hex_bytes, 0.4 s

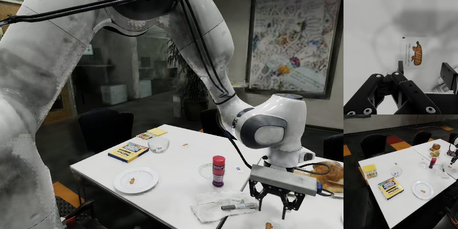R 281 447 483, -2 100 0, -85 -1 52, 58. Camera 509, -1 28 96, 100 3 0

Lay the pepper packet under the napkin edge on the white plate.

8077FB81E80080080057D
